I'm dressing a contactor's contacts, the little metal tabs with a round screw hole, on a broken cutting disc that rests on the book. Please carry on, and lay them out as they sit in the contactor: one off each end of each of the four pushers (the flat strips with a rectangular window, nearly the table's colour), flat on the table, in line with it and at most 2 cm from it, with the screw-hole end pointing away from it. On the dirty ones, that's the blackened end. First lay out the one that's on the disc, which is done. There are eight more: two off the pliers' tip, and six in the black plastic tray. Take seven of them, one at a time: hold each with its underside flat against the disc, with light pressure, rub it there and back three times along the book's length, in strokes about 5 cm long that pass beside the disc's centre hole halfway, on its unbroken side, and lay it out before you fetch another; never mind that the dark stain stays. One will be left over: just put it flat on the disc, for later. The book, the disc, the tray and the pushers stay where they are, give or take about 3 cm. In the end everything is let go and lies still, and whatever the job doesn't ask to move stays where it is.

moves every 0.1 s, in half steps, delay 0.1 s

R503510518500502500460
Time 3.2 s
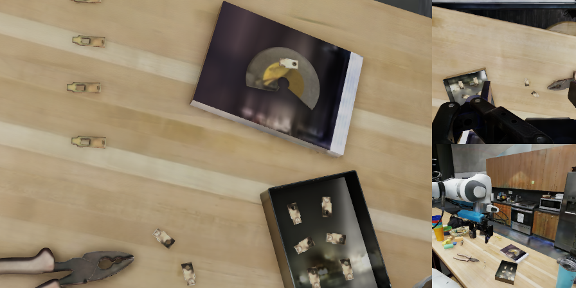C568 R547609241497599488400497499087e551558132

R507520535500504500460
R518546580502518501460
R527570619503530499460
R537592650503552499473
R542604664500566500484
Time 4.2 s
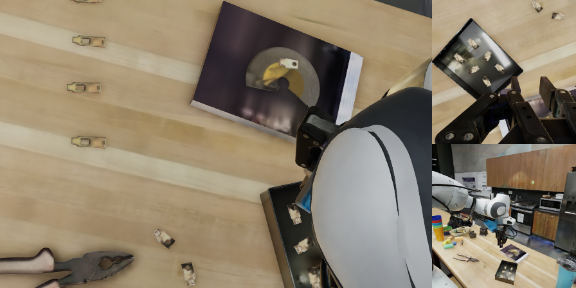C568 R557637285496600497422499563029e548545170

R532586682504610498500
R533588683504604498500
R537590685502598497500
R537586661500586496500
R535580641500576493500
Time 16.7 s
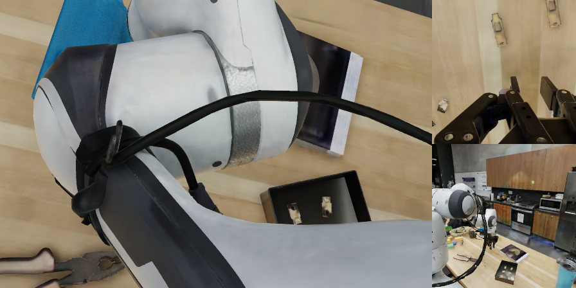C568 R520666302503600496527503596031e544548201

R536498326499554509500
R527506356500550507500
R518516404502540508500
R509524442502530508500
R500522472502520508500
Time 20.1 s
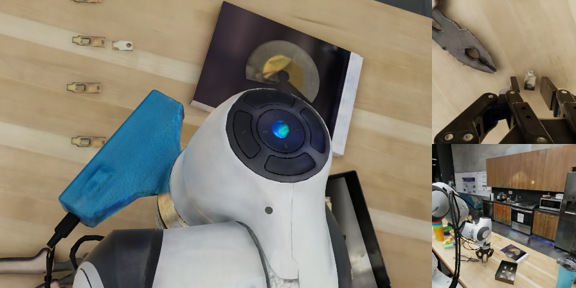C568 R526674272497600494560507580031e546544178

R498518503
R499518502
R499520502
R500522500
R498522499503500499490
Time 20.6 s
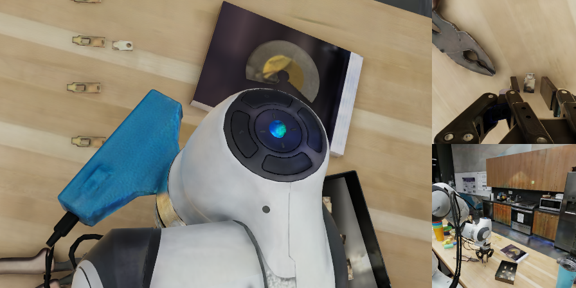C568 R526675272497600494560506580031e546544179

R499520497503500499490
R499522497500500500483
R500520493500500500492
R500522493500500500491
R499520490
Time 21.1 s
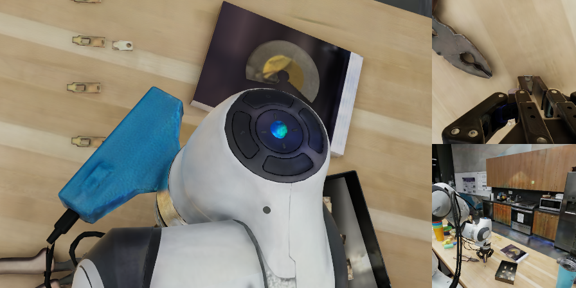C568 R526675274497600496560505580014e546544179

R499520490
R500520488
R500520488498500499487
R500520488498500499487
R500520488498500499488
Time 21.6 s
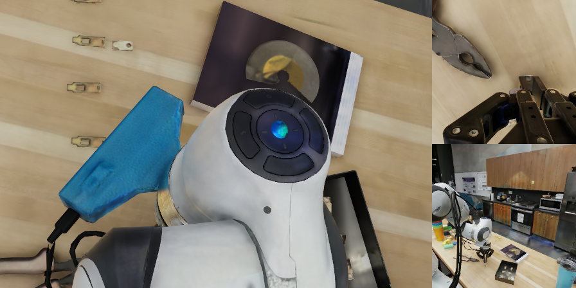C568 R526675274497600496560505580012e546544179

R500520488
R500520488
R500520488
R500520488
R500520488
R500520488
R500520488
R500520488
R500520488
R500520488
R500500500500500500490
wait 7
R502482501
R502466504
R525442533500494500490
R548422564501488498490
R581430602504482498490
R606448628502478497490
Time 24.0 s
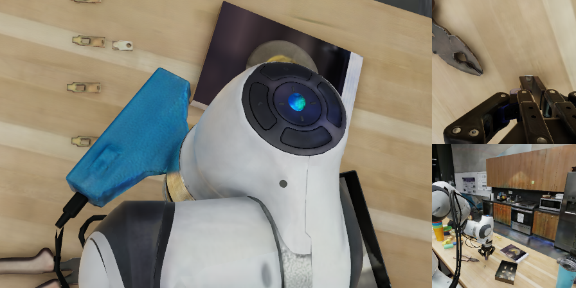C568 R528669279496600496557505582011e546544181

R621476641501474494490
R623496650500470493490
R620506655500468493490
R617506656499468490490
R611502650499470490490
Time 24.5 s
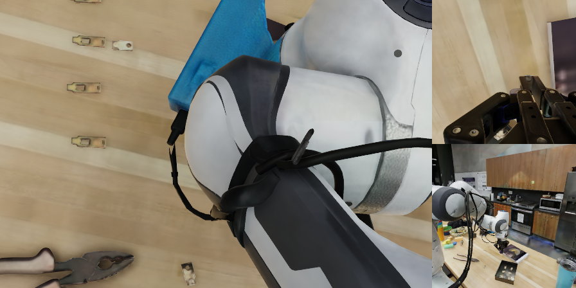C568 R548664303496600500543502590011e549546196

R606496642499472490490
R588494618498478492490
R574492595498484492490
R551496563498490492490
R535500539498494492490
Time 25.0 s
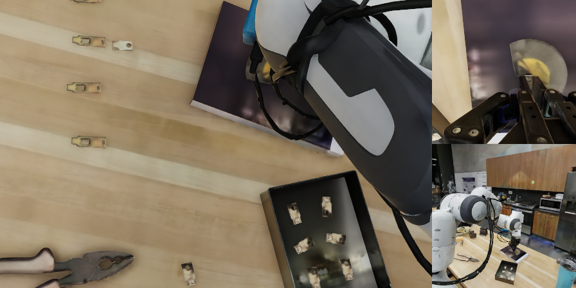C568 R564666326496600501530501595011e553553216

R522502518498496492490
R516502505498496492490
R514500499500496493490
R514498499500496493490
R515498502501498491490
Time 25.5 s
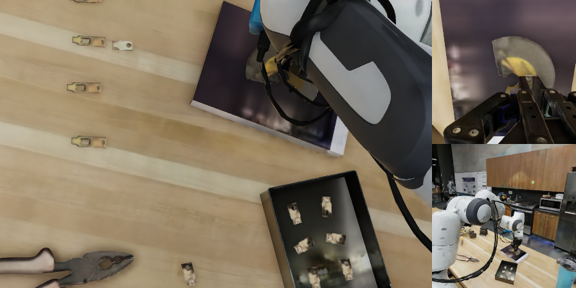C568 R565669329496600500529501596011e554556220

R515500502501498491490
R515502502501498491490
R515504502501498491490
R516506500501498491490
R518508501501498491490
R523508500501498491490
R527510497501498491490
R533510496501498491490
R538510495500498493490
R539510493500498493490
R537508492500498493490
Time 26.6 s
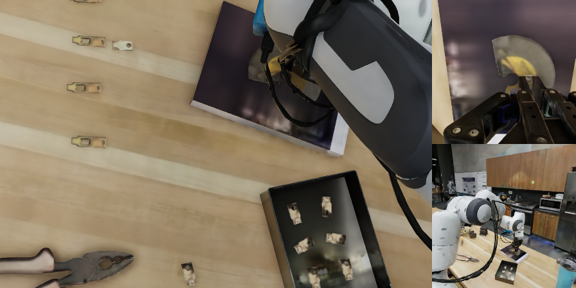C568 R567669329496600500529501596011e554556220

R530508492500498493490
R522508494500498493490
R517508494500498493490
R517508494500498493490
R517508494500498493490
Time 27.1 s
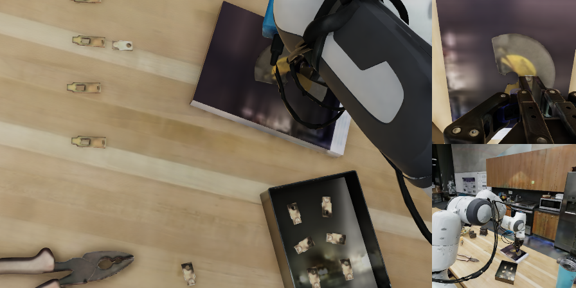C568 R569669329497600500528501596011e555556220

R513508494
R510508494
R508508495
R508508495
R508508495
R508508495
R502508497
R494510499
R488510500
R484510504
R478510506
R473510507
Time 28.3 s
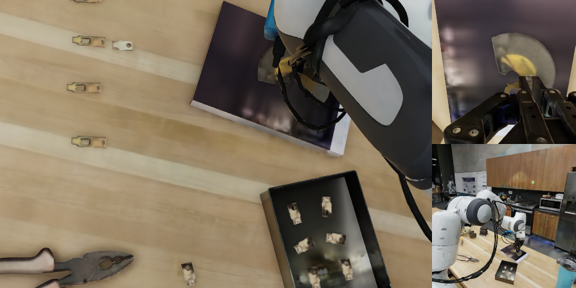C568 R570670329498600500528501596011e555556220

R467510508
R470510508
R475510506
R480512507
R484512504
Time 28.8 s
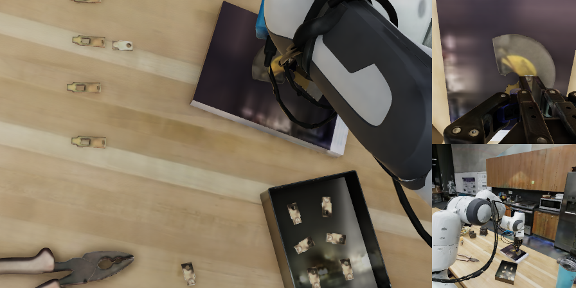C568 R568669330498600500526500597011e554556221

R485512505
R500500500500500500490
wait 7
R500502500493502500490
R500504500486504501490
R498506499486504501490
R500508500488504500490
R500510500493504500490
R500512500496504500490
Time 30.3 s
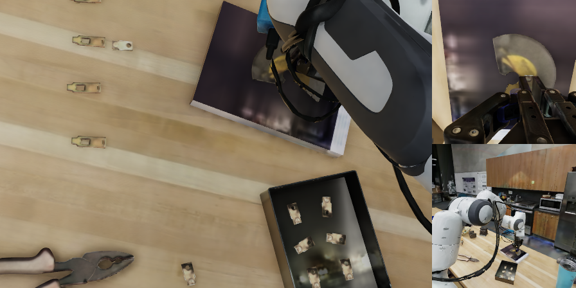C568 R568670329498600496526504596011e554557222

R504512498496504500490
R509512493496504500490
R512512491496504500490
R517512487496504500490
R518512485496504500490
R520512482
R521512480
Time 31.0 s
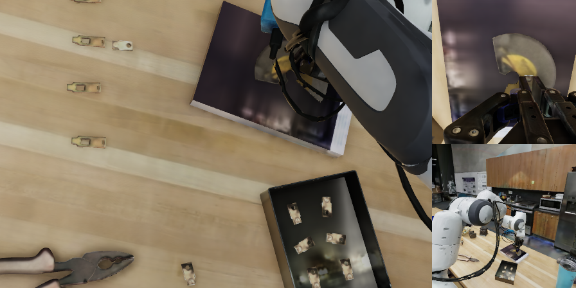C568 R569670329498600496527504596011e555557222

R517512480
R511510481
R507510481
R504510481
R500500500500500500490
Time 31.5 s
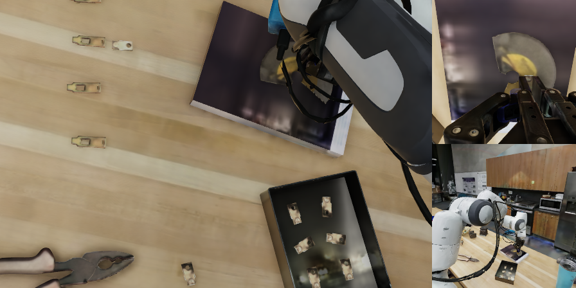C568 R571670329498600496528504596011e555558223

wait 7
R500502500497500501490
R500504500493502500490
R500506500493502500490
R500510500493502500490
R500512500
R500512500
R495512501
R490512501
R484512504
R478512506
R478512506
R473514507
R470514508
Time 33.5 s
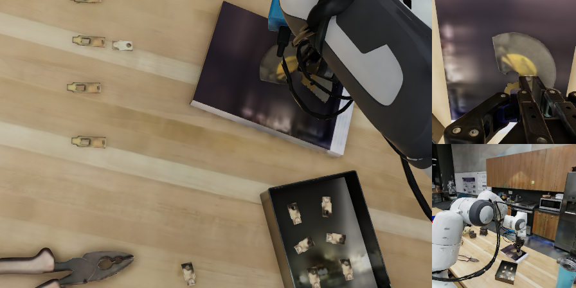C568 R571670329498600495527506596011e555558223

R471514506
R475516504
R477516500
R479516499
R500500500500500500490
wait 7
R500502500497502501490
R500504500493504500490
R500506500493504500490
R500508500493504500490
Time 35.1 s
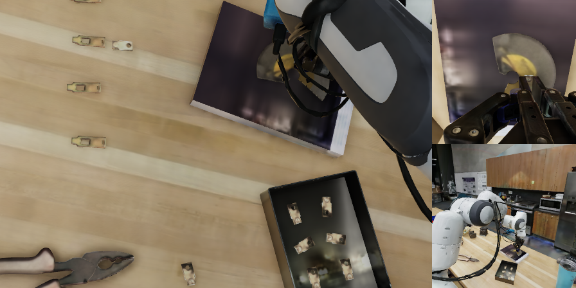C568 R570670330498600495527506596011e555558224

R498510499495504501490
R498512499
R495512501
R490512501
R484512504
R478512506
R478512506
R473512507
R467512508
R468512507
R471512506495504501490
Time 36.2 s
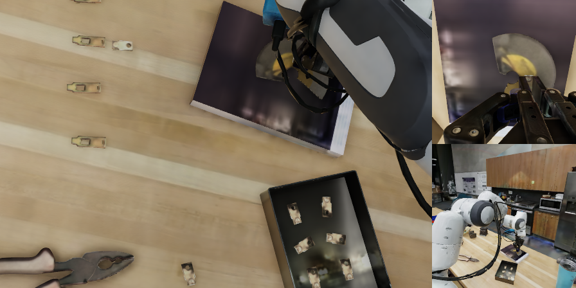C568 R569669331498600494526507596011e555559224

R475512504495504501490
R476510502495504501490
R500500500500500500490
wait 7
R495504492500502500490
R489506484501504498490
R482506475
R477506468
R476504462
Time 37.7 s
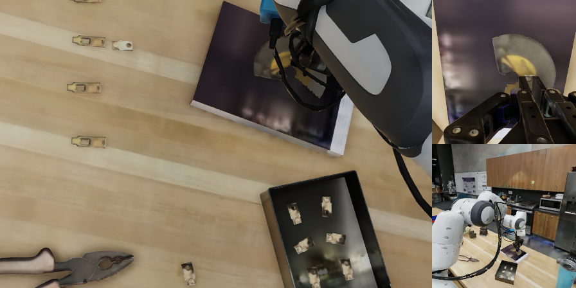C568 R568670331498600494526506596011e554559224

R473502459
R471502455
R469500454
R472498458
R478498466504506498490
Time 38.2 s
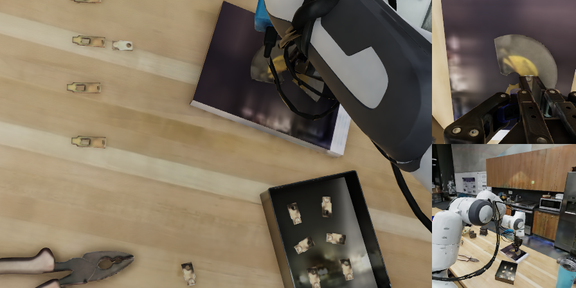C568 R567669329498600494526506596011e554557223

R483498474508506498490
R487498478511506497490
R490496482512504495490
R490496482509504496490
R488496481507504497490
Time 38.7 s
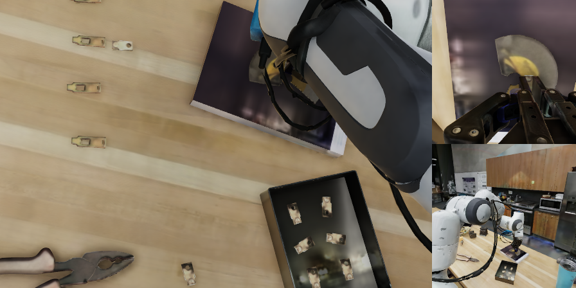C568 R566669328499600500526501597011e554556220

R488496481502504497490
R488496481
R488496481
R490496482
R490496482
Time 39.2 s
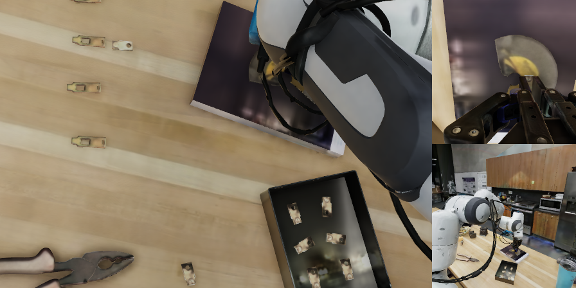C568 R566669328499600501527500596011e553555219

R491494483
R491494483
R491494483
R491494483
R493496484
R500500500500500500490
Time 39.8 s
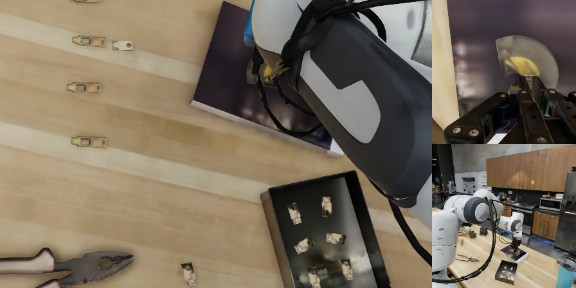C568 R565669327500600500527500596011e553555218

R500500500
R502500504
R504500505
R504500505
R504500505
R504500505
R504500505
R504500505
R504500505
R504500505
R504500505
R504500505
R510502506
R518504506497500501490
R522502506
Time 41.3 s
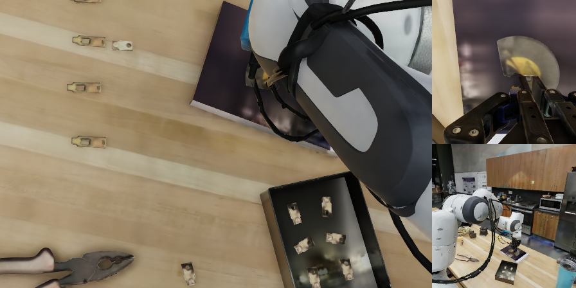C568 R565669326500600500528500596011e553554217

R524506507
R523506509
R523504509
R517502510
R517500510
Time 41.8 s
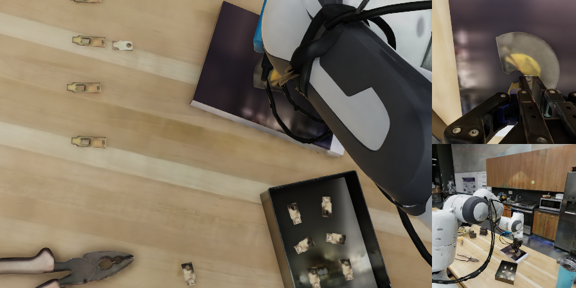C568 R569669325501600500528500596011e553554217

R518504513
R513504513
R509506512
R506510513
R503510514
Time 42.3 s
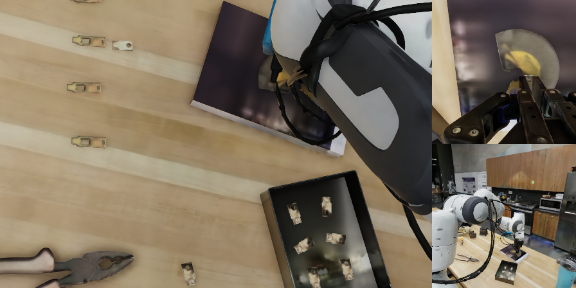C568 R571669325501600500528500596011e554554217

R500500500500500500490
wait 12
R490500501
R480500502499498502490
R460500504
R441500505
R439500505
R441500505
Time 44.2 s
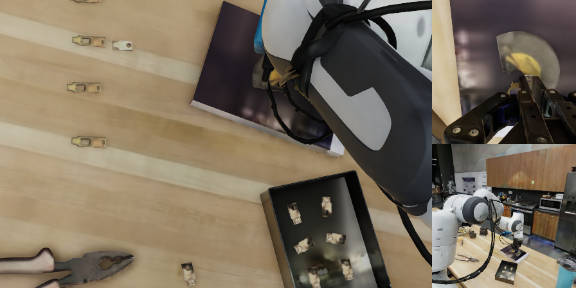C568 R566669326500600500527500596011e553554217

R459500503
R474500501
R484500500
R487500499
R488500500
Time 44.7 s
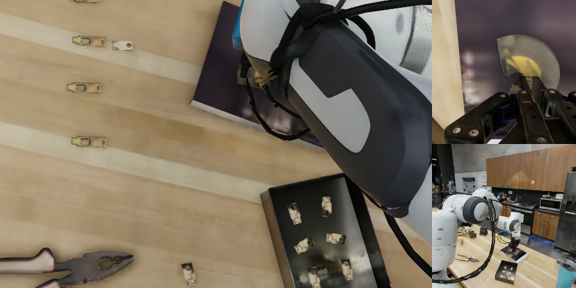C568 R562669326500600500527500596011e552554218

R488500500
R488500500
R491500499
hold
hold
R505500499
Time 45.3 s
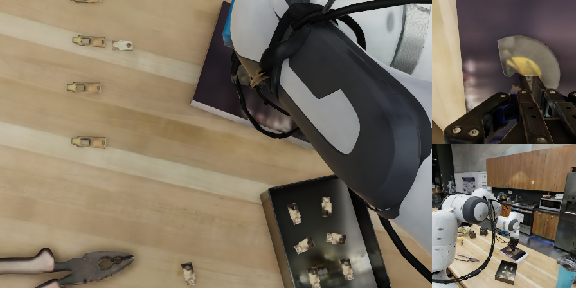C568 R560669326500600500528500596011e552554218

R505500499
R505500499
R505498499
R505496499
R510496499
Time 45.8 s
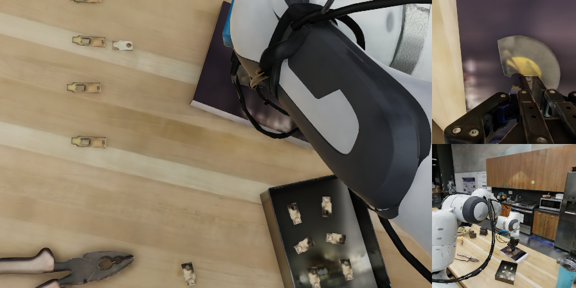C568 R560669326500600500528500596011e552554218

R514496499
R526496499
R533496499
R535496500
R531496502
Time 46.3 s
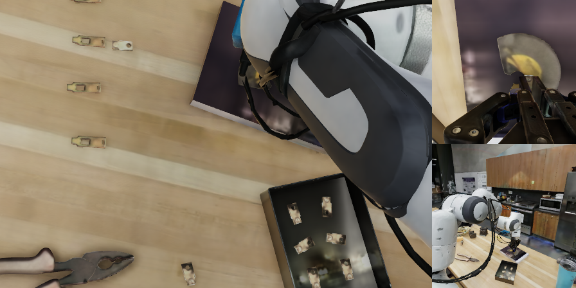C568 R564669325500600499529500596011e552554217

R521496503
R511496504
R506496506
R503496507
R503496507
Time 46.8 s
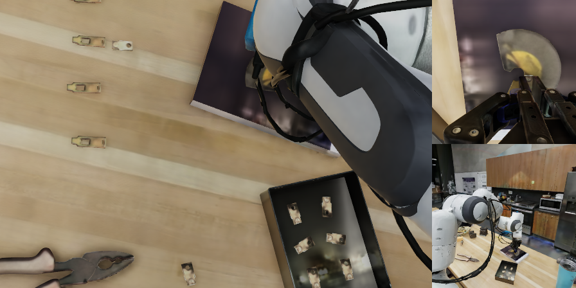C568 R567669325501600499529501596011e553554217

R501496505
R499496506
R496496507
R496496507
R496496507
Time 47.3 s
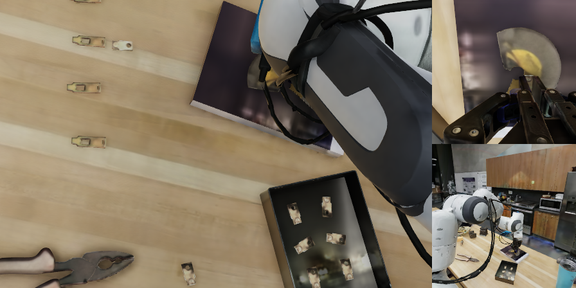C568 R567669325500600499527501596011e553554217

R497498505
R498498503
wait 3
R495498504
R492494505
R483494513
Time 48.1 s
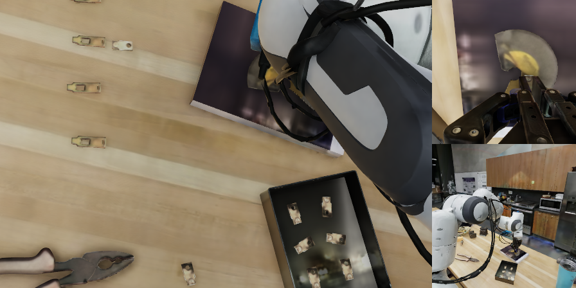C568 R567669326500600500527500596011e553554218

R474496520
R469500521
R469504521
R477508515495504501490
R483508509496506500490
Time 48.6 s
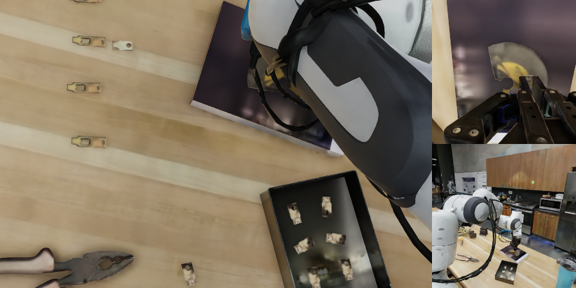C568 R564668329500600501526499597011e553555218

R491510504496506500490
R492510502497506501490
R491510499
R491510499
R493510500
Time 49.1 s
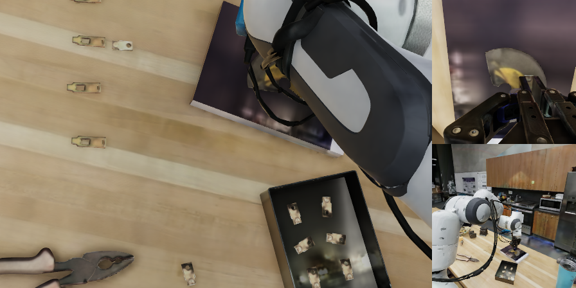C568 R563669329500600500526500596011e553556220

R493510500
R495510501
R497508501
R502508501
R507508500
R516508500
R523508500
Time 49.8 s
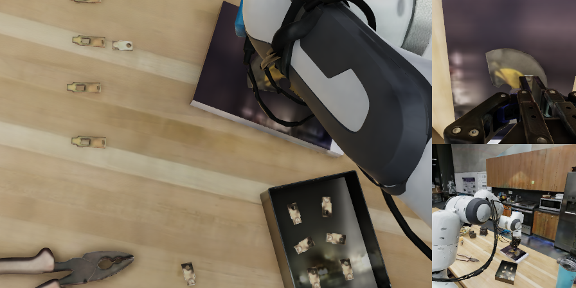C568 R563669329499600500526500596011e553556220

R524508498
R522508499
R514508499
R509508501
R504508500
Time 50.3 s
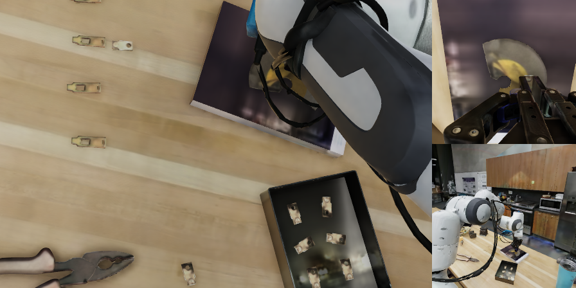C568 R566669329500600500528500596011e553556220

R504508500
R504508500
R504508500
R502508501
R502508501
R500508500
R498508499
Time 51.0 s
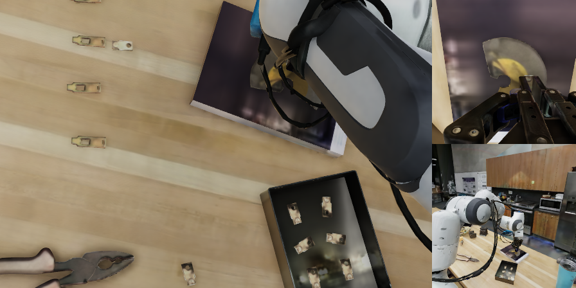C568 R567669329499600500528500596011e553556220

R498508499
R498508499
R491506499
R486506501
R471506502
R459506503
R454508503
R455508501
R468508499
R478508498
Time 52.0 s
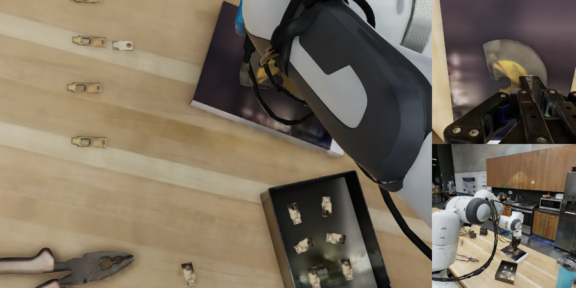C568 R562669330499600500526500596011e552556221

R485508498
R488508497
R488508497
R488508497
R488508497
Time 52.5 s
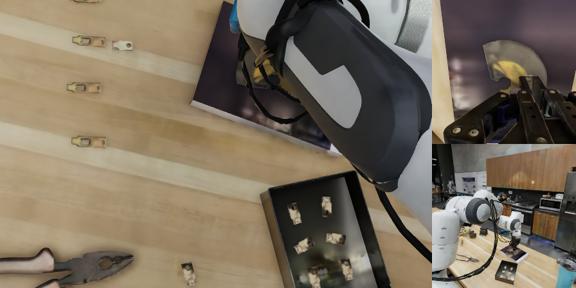C568 R562669330499600500527500596011e552556221

R488508497
R498508496498506499490
R507508497498512499490
R513508494498532499490
R521508492498550499490
R527508490498572499490
R529508490498586499490
R529508487498596499490
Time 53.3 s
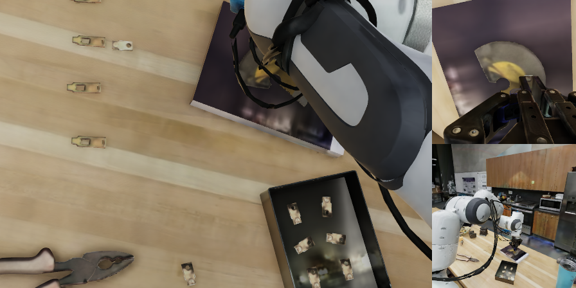C568 R564669330499600500556500583011e552556221

R525508485498600499490
R521508484498588499490
R516508484498572499490
R511508486498546499490
R506508485498526499490
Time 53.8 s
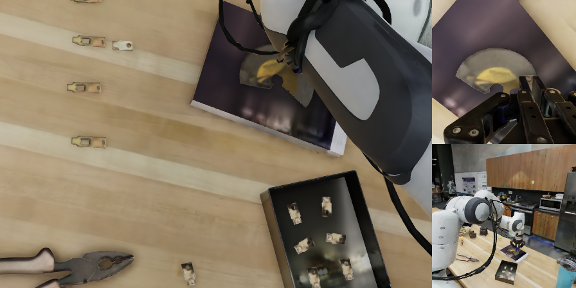C568 R568669330499600501588500547011e552556221

R504508486498514499490
R502508485498508499490
R501508487
R501508487
R501506487
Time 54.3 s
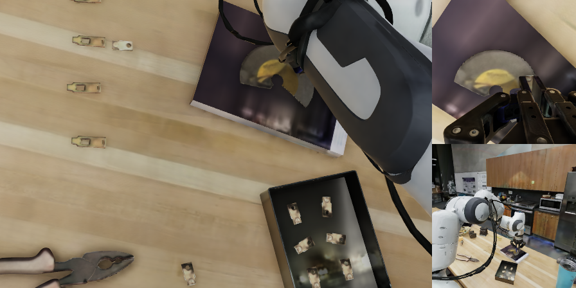C568 R569669330500600501591500541011e552556221

R501506487
R487508487498472499490
R473508486498440499490
R459508487498394499490
R450508487498362499490
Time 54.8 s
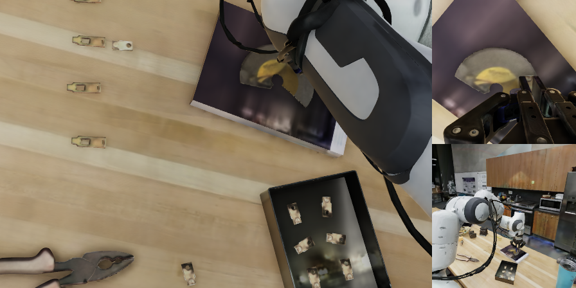C568 R568669330499600501584500554011e551556221

R444508485498342499490
R445508483499334497490
R449508479499330497490
R454508480500332496490
R467508478500376496490
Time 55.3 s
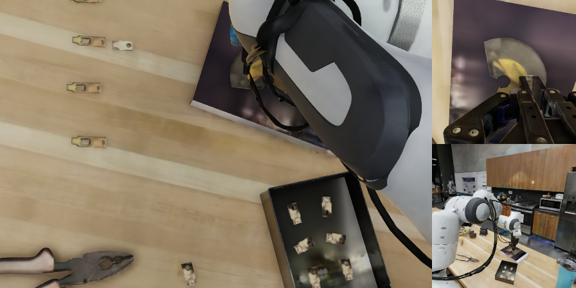C568 R558669330498600500503500600011e551556221

R474508477500384496490
R477508477500380496490
R483508478502408497490
R489508479502444497490
R496508479500472496490
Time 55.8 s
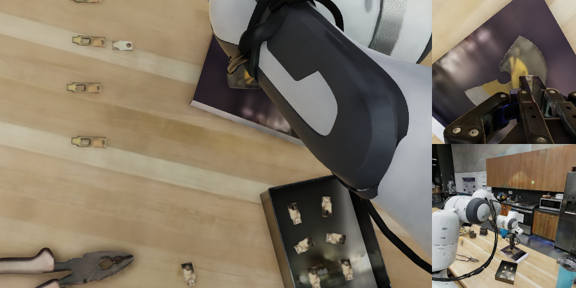C568 R554669330498600500438499578011e551556220

R498508480500484496490
R499508478500488496490
R499508478499490497490
R499508478499492497490
R499508478499492497490
